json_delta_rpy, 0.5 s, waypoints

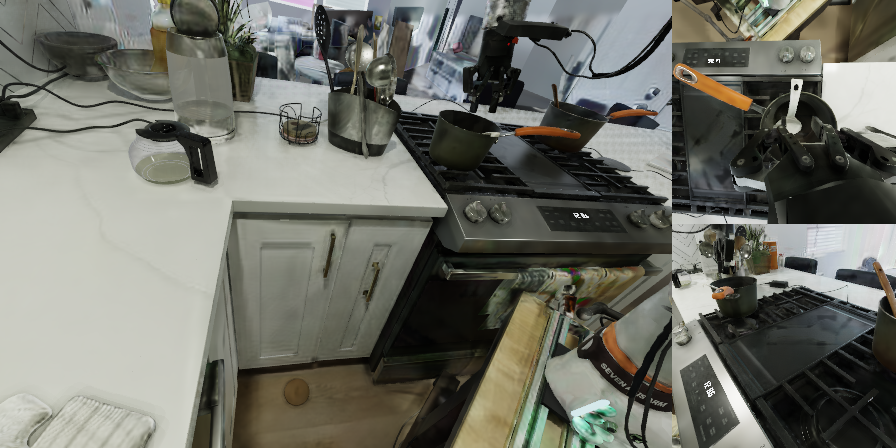R 469 -291 189, -24 9 -97, 64 77 -9, 45. Camera 267 555 380, 44 -64 -63, -74 -65 16

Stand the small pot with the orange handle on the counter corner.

{"arm": {"position": {"x": 74.1, "y": 50.2, "z": 9.7}, "rotation": {"roll": -9.4, "pitch": -8.9, "yaw": 1.5}}}
